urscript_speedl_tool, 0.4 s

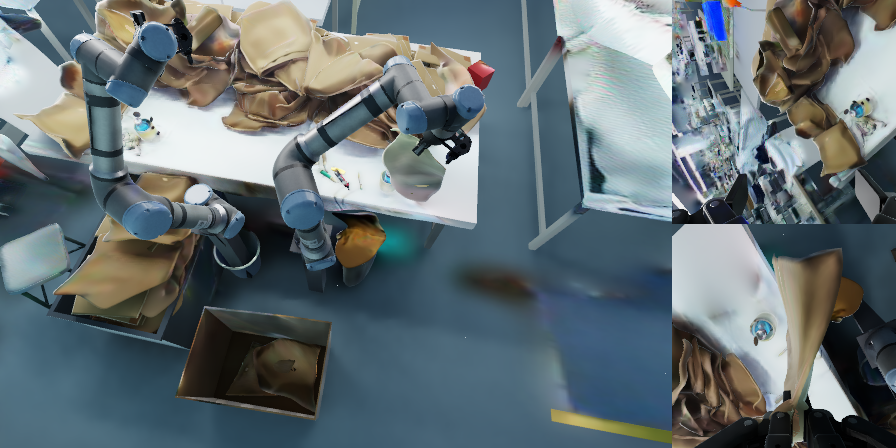R 272 891 719, -13 94 31, -68 14 -72, 10. L -537 667 907, -51 52 68, 14 84 -53, 88. Camera 2162, 1 89 45, 100 -1 0

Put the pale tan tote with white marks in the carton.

speedl(in_tool([0.184, 0.225, -0.013, 0.04, 0.04, 0.31]), a=5) # right
rq_move(255) # right
speedl(in_tool([0.000, 0.000, 0.000, 0.00, 0.00, 0.00]), a=5) # left
rq_move(0) # left
